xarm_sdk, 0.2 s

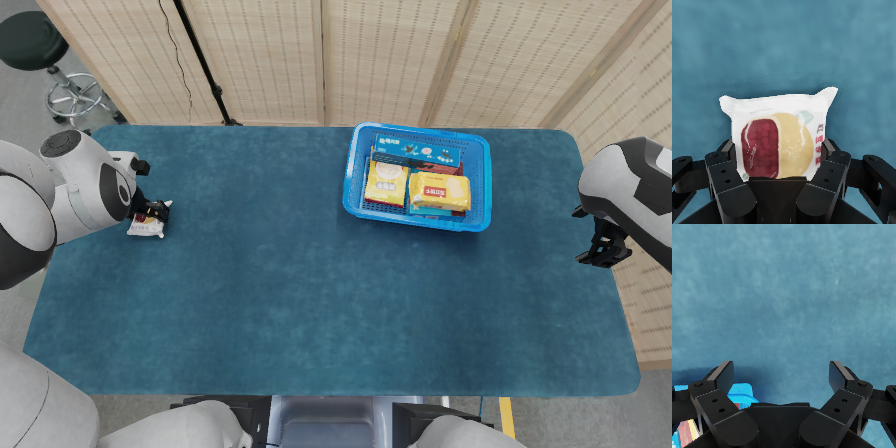R 400 -446 239, -1 2 -100, -99 12 1, 85. L 475 491 16, 0 0 -100, 1 -100 0, 66. Camera 135 -1 866, 39 2 -92, 6 -100 1
right.set_servo_cartesian([400.2, -446.1, 238.9, 179.3, 0.9, -97.2])
right.set_gripper_position(847)
left.set_servo_cartesian([475.3, 491.5, 15.8, -180.0, 0.2, 0.7])
left.set_gripper_position(657)

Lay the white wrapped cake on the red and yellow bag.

right.set_servo_cartesian([403.2, -450.7, 240.7, 180.0, 0.0, -95.2])
right.set_gripper_position(849)
left.set_gripper_position(649)
